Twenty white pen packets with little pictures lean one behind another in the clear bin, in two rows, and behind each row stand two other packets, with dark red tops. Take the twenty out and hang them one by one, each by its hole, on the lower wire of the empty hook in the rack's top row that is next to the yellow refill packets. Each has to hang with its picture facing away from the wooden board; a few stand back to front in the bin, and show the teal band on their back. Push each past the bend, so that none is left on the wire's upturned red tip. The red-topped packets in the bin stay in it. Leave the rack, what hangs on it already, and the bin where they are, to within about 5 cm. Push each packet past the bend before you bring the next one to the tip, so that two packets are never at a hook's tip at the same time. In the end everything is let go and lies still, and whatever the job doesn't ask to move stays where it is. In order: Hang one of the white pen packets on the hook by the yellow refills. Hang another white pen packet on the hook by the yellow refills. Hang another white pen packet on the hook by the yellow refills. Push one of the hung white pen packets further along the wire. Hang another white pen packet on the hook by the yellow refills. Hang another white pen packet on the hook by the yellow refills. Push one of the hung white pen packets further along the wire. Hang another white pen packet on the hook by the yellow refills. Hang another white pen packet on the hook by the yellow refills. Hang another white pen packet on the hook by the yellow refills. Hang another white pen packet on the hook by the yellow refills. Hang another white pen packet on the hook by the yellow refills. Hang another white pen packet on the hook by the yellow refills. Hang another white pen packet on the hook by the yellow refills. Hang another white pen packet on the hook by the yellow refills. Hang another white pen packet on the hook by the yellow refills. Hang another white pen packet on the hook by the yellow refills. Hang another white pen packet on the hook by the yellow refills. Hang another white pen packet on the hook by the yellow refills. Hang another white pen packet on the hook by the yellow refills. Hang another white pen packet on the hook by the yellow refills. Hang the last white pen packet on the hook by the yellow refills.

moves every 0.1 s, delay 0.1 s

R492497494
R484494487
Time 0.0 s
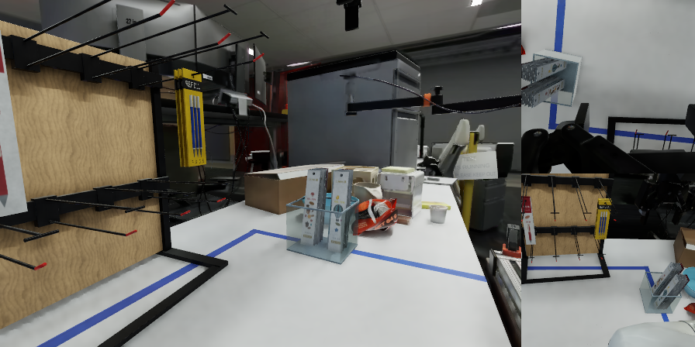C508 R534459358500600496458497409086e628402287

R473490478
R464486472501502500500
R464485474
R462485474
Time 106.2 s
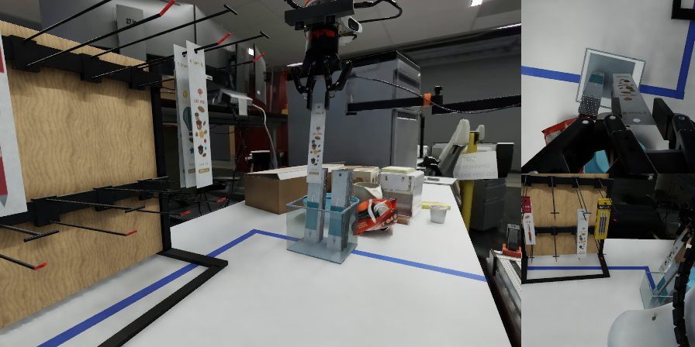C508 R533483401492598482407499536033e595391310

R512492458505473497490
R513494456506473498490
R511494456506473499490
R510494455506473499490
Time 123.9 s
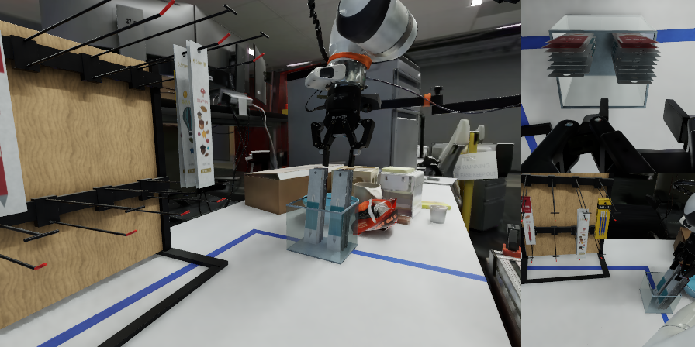C508 R543519398488598482580499440053e621399330

R500511504
R499510505
R499511506
R500512506
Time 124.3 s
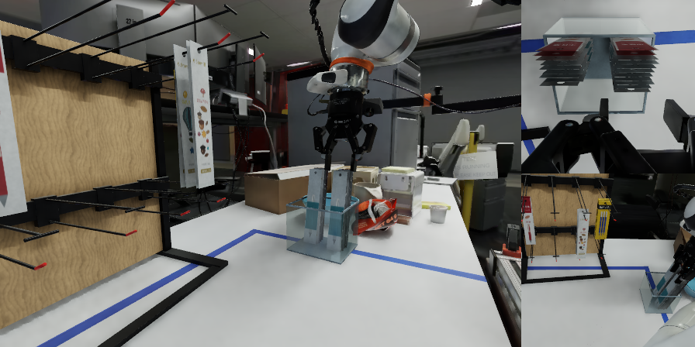C508 R544521398488598482580499440053e620399330

R499510506
R499508505
R497505504
R497503504
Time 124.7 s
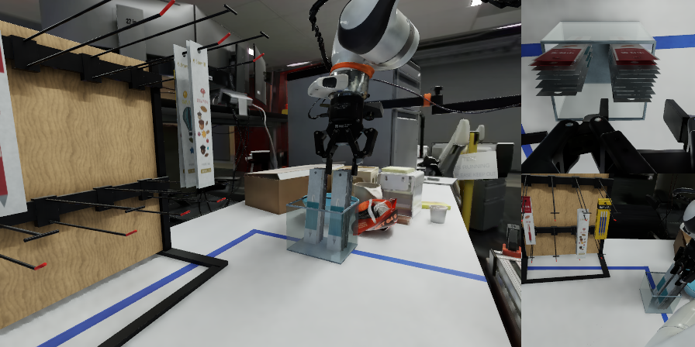C508 R545524399488598483580499440053e619399331

R497502503
R497502503
R497502503
R498501503
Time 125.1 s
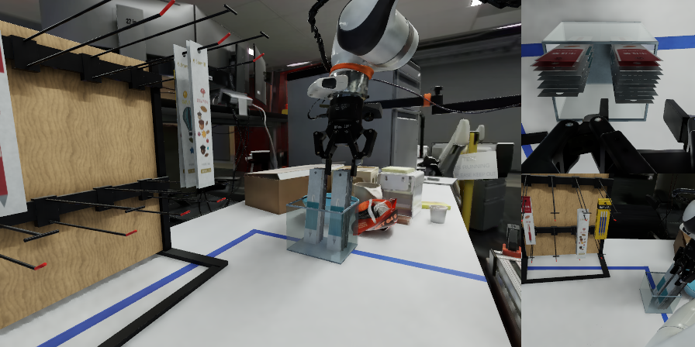C508 R544524399488598483580500440053e618398331

R499500502
R500499502
R500498502
R500498502
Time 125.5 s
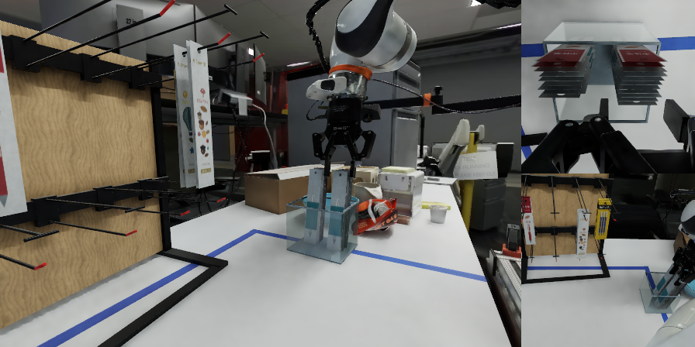C508 R544525399488598483580499440053e617398332

R500498502
hold
hold
hold
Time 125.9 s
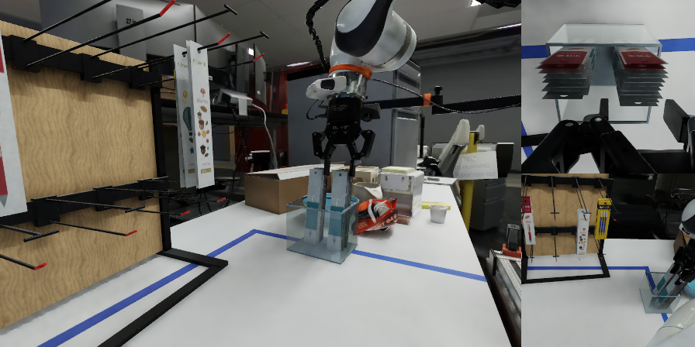C508 R544524400488598484580500440053e617398332

hold
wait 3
R500500499500500500460
R500500500500500500460
R500500500500500500460
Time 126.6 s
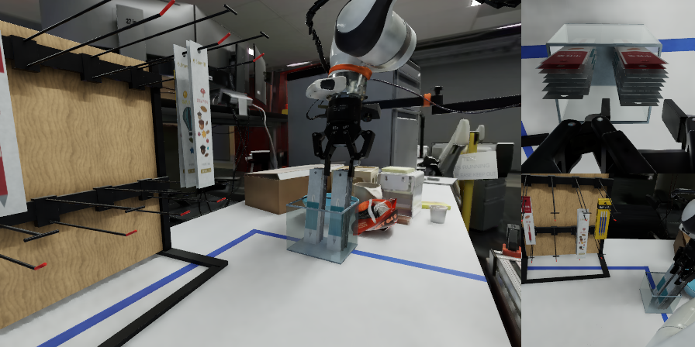C508 R544524400488598484580500440045e617398332

R500500500500500500460
R500500500500500500467
R500500500500500500467
R500500500500500500467
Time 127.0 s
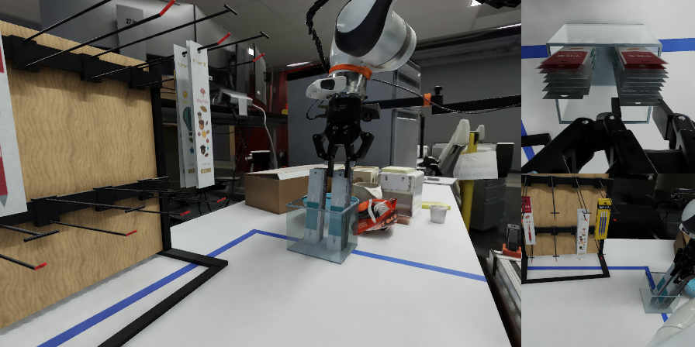C508 R544524400488598484580500440033e617398331

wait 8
R500494499
R500488499
R500474499
R501461499
R503444500
R504433501
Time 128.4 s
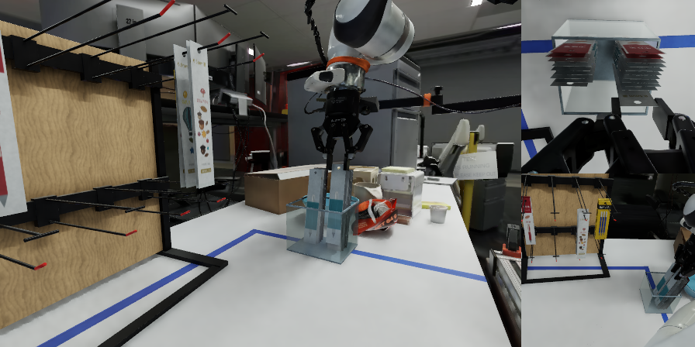C508 R543516400489598483581499442033e620399329

R505427500501503500490
R505425499502505500490
R502434492503512499490
R500444485504519497490
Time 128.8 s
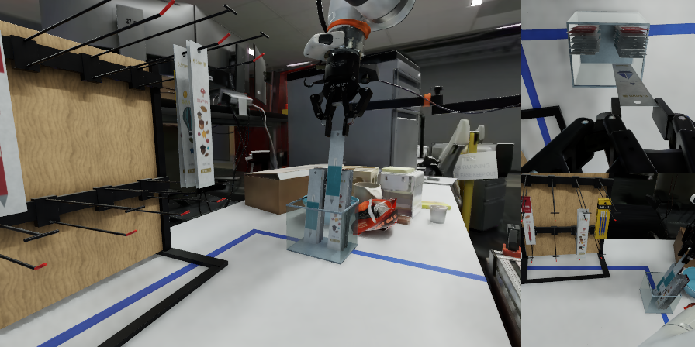C508 R542498400487598482580500440033e626400324

R495458475504524496490
R492467468504526495490
R488477462503527495490
R486485457503528495490
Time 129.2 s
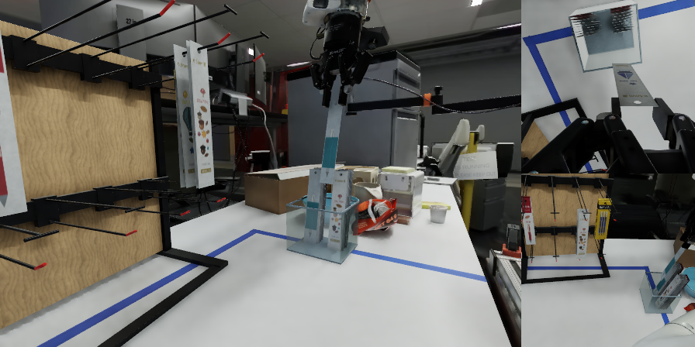C508 R538482394486598489563501423033e632401316

R485490454502529495490
R485492453502529495490
R485494453502529495490
R486494454501529495490
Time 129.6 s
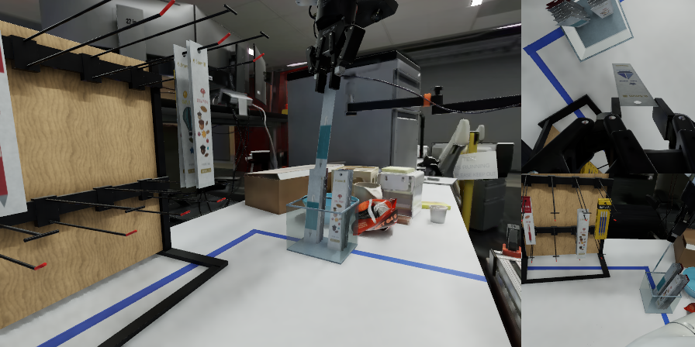C508 R531477382487599495541500409033e633401310

R486496454501529495490
R487497455501529495490
R487498456501529495490
R487499456501529494490
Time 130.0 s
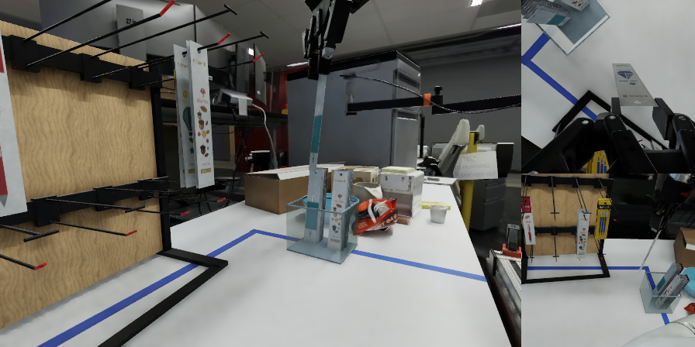C508 R524474369489599498515499401033e632401305

R487500457501529494490
R487500457500530494490
R487501459500530494490
R486502460500530493490
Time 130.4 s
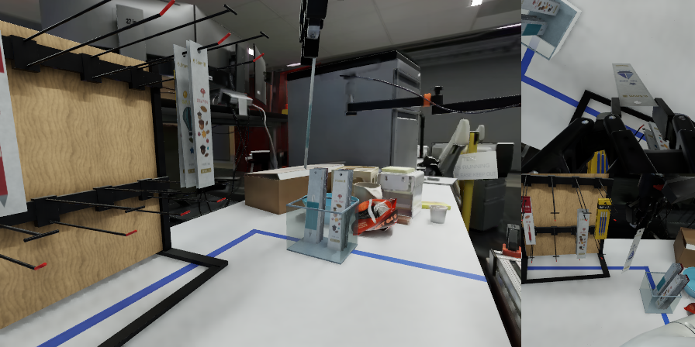C508 R517471355492600500489499401033e630400302

R485502461500530493490
R483502462499530492490
R481503462499524493490
R481504465500517494490
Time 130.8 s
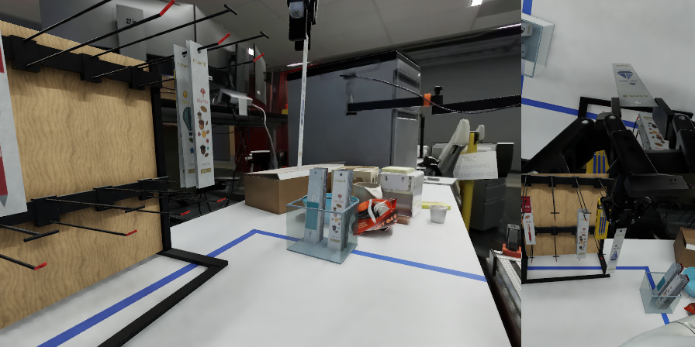C508 R513470343494600500466498406033e628399299

R482505469500512494490
R488506478500509495490
R487507484500507495490
R486508489500505496490
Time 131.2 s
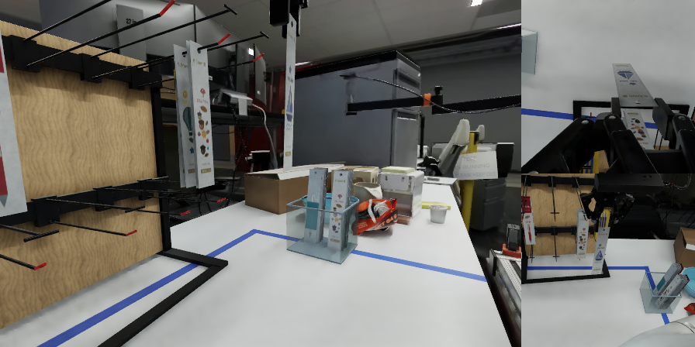C508 R507469334496600500457498410033e624398298

R485508491500504496490
R484509492500504496490
R485509493500503496490
R486509494500503497490
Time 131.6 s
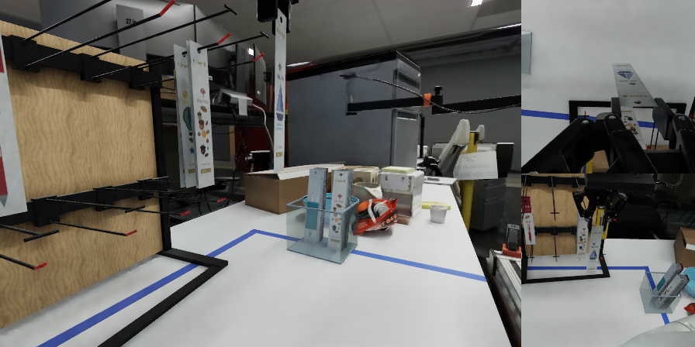C508 R503469331497600500456498410033e621396299

R487509494501503497490
R487509494501503497490
R487509494501503498490
R489509496501503498490
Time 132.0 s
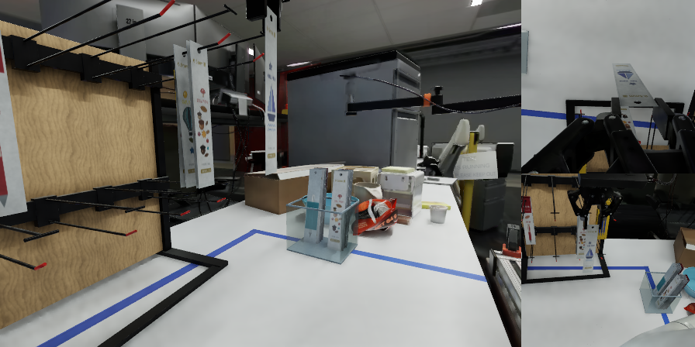C508 R501469330498600500456499410033e618395300

R491509497501503498490
R493509499500503498490
R494509499500503499490
R495509499501503499490
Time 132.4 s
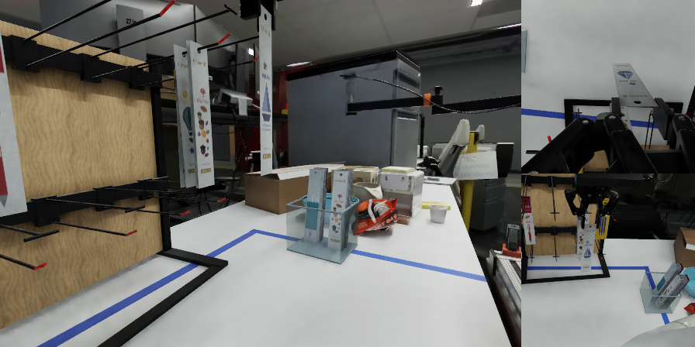C508 R499469329499600499456499410033e617395300

R496509500501503499490
R496508500501503499490
R497506501
R499504502
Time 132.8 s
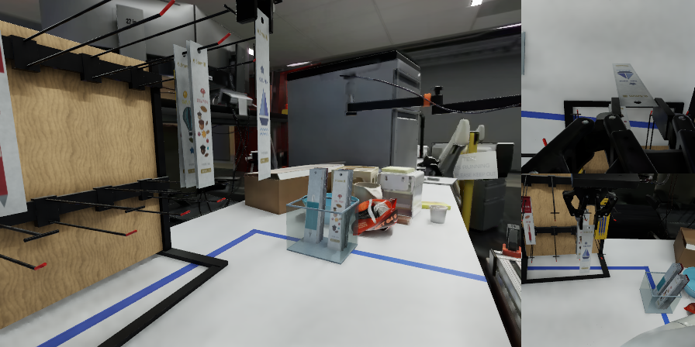C508 R498471328500600500454500411033e615394300

R500501503
R501500502
R501499501
hold
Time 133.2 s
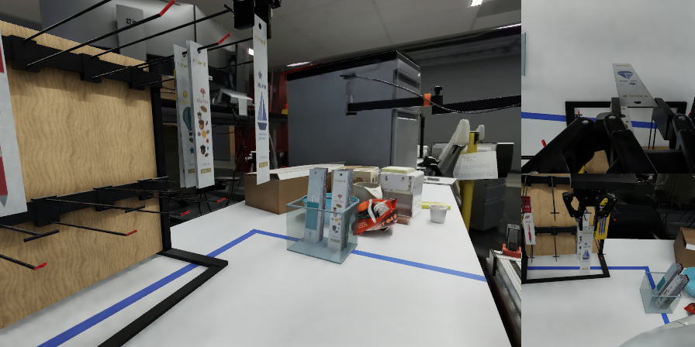C508 R498472329500600500453500412033e614394300

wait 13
R499501502
R496501503
R493501505
R490501506
R487501507
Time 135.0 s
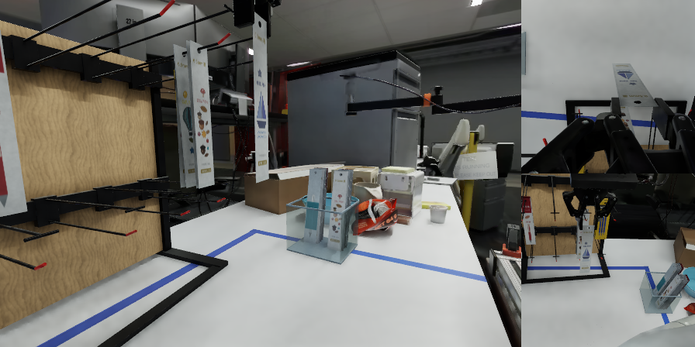C508 R498471329499600500453500412033e614394300

R485501508
R483500509
R482499510
R482499510
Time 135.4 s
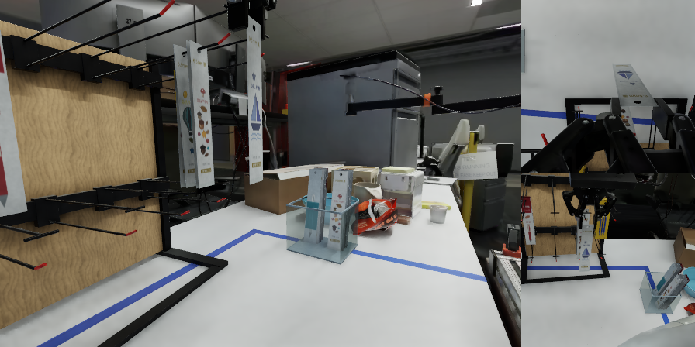C508 R496472330499600500453500412033e612394300

R482499510
R483499510
R483499511
R485499510
